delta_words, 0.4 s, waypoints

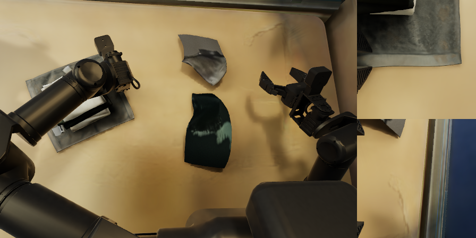R 421 706 333, -15 57 81, 98 0 18, 108. L -146 829 301, -20 98 10, 90 14 42, 20. Camera 846, 11 97 20, 99 -11 0

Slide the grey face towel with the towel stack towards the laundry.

L left 1 down 2 tipaway 0 close 20
